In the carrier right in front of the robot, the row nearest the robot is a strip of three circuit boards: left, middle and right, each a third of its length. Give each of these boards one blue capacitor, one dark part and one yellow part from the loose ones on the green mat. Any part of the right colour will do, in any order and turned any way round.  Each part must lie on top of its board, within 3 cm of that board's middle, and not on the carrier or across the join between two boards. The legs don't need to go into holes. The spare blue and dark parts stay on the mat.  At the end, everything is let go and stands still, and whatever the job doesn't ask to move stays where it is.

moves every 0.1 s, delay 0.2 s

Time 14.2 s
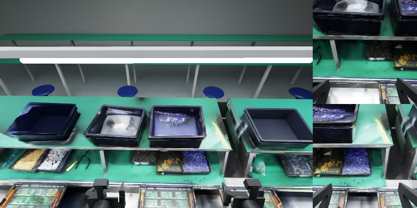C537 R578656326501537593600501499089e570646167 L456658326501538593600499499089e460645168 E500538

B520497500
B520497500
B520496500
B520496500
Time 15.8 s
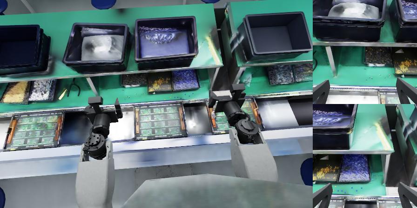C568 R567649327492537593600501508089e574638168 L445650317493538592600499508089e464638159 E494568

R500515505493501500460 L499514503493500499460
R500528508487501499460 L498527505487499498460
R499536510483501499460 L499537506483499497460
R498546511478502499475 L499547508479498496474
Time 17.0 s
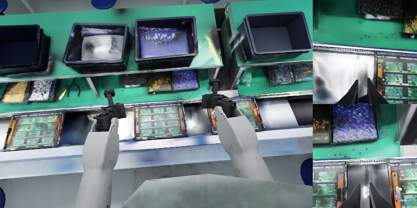C568 R560686334492581558600507504012e585646197 L451686323499582558599492512012e448645183 E494568

R527611542443487479500e594416727 L466611529441517511500e353416701
R542611547443487475500e574402737 L449612531440517515500e370402714
R556612553443487471500e554386747 L434612535439517519500e388387728
R573605558455490470500e554385727 L417606536451514522500e392385710
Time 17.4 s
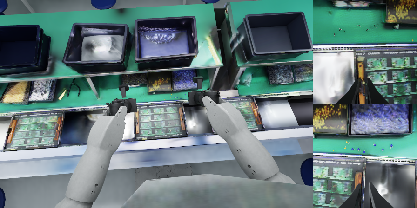C568 R544695340482588544598513514012e597644217 L466695330512588545599486501012e432644201 E494568

R589598564467492470500e555386707 L399600540463512524500e396385691
R606592569479496471500e559391685 L382596541474507526500e398390668
R621590573489500472500e562400663 L367595542484503526500e401399646
R631588571491503472500e555407646 L357593538486500527500e410406631
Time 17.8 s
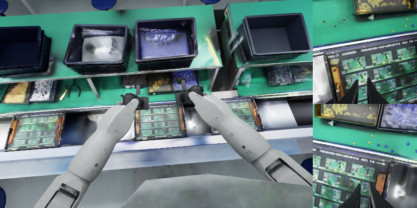C568 R528704340475592530595517526012e602640235 L482703334522592534597481488012e424640218 E494568

R639583571493505472500e549414630 L350588536487498527500e420413617
R643575569494507473500e544421614 L346580535488495526500e429420603
R644566567495509474500e538429598 L346571533490494525500e438427588
R641555566497510475500e533436583 L348561533492493524500e447434574
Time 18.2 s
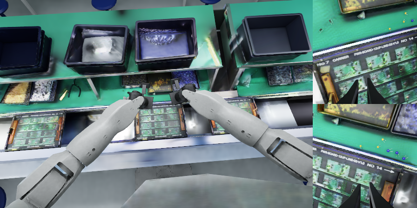C567 R526711343476594524593516533012e611632254 L488709336522593528597483483012e418632233 E494568

R634544563499510478500e528445569 L356550531494492522500e455443561
R621533558500510481500e524454555 L369539530495492519500e462453549
R601521550501509484500e519465541 L388526527497492516500e470463536
R574509540502507489500e515476528 L416512524499494512500e478474525
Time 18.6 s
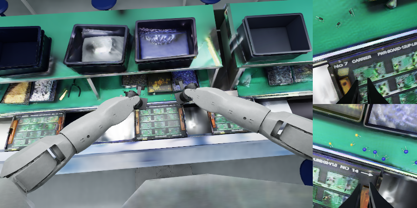C568 R537723347486597520595507531012e612623265 L473722338513597522598491482012e407624246 E494568

R541498528502504494500e510487516 L449501519501496507500e485485515
R512495514 L483496512502498502500
R495498502 L503498504
R491502496 L509502498
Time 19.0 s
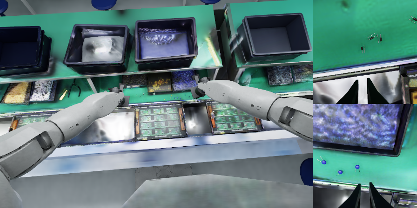C568 R563726359502597522597493523012e617615274 L445726345498598521599505489012e401615254 E494568

R495503496 L506502498
R498502498 L504502498
R499502499 L502502498
R499501499 L502502499
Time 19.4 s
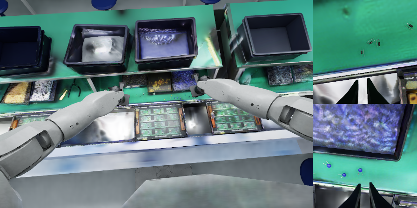C568 R561726360500597522597494523012e616615275 L446726346498598522599504489012e401614255 E494568

R499501500
hold
hold
hold
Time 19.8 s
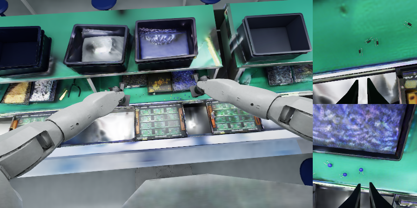C568 R561726360500598522597495523012e616615275 L447726345499598521599504488012e401615255 E494568

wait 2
R499505501500500501513
R498508502500500502513
R498507501500500501508
R499506502
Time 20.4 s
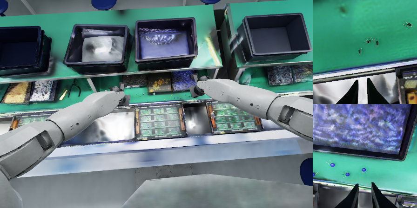C568 R560727359498598521597496524020e616615275 L447726345499598522599504488012e401615255 E494568

R499506502
R499506502
R498505502e496498506
R498506503e496498507
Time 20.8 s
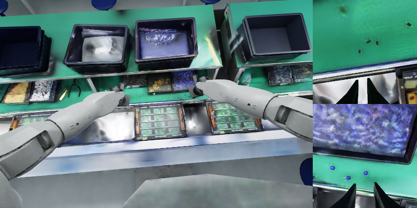C568 R559729360498598521597497524024e614616275 L447726345499598522599504488012e401615255 E494568

R499504503
R499500507
R499499506
R500500504
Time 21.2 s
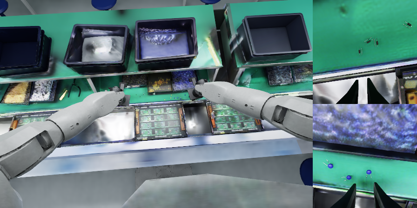C568 R559732358498598520597497524024e613616276 L447726345499598522599504488012e401615255 E494568

R501500503
R500500503
R501500503
R501500503
R500500502
hold
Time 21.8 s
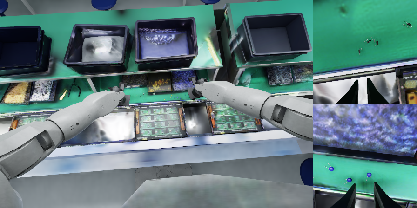C568 R559732358498598521597497524024e612616276 L447726345499598522599504488012e401615255 E494568

hold
R501501503500500499500
R502500506501500498500
R502500505
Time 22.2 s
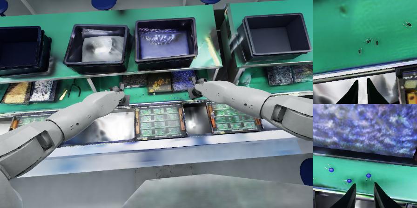C568 R559732359498598521597497524024e612616277 L447726345499598522599504488012e401615255 E494568

R500502504
R501505504
R500504504
R499503502
